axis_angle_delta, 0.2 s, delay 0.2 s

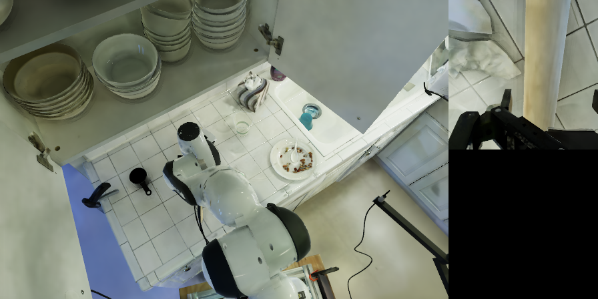R 539 92 115, 10 -2 -100, 19 98 0, 83. Camera 56 98 1201, 44 -11 -89, -24 -97 0

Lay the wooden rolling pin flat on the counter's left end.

position: 0.5 0.2 -0.7; rotation: -0.64 -0.75 -0.20 0.3
